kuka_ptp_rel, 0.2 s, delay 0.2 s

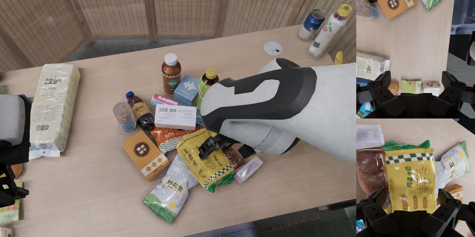R joints 1 -2 8 -157 42 146 90, 358 -148 98, -9 36 -93, -28 89 37, 85. L joints 0 -41 -1 -153 1 112 44, 332 252 324, 1 2 -100, -100 -1 -1, 85. Camera 150 -1 770, 44 -9 -89, -21 -98 0

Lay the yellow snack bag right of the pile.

R: PTP_REL {A1 0.24, A2 0.99, A3 0.28, A4 0.12, A5 1.08, A6 0.88, A7 -0.75}
